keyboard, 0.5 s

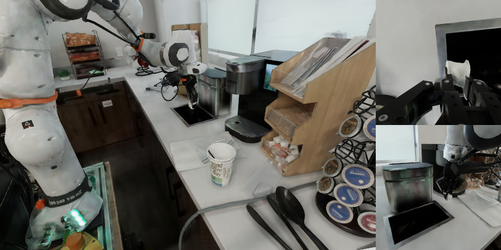R 0 371 858, 9 99 5, -27 -2 96, 19. Camera 480, -4 49 87, 100 8 0

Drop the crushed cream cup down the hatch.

> a8 f54 w35 x18
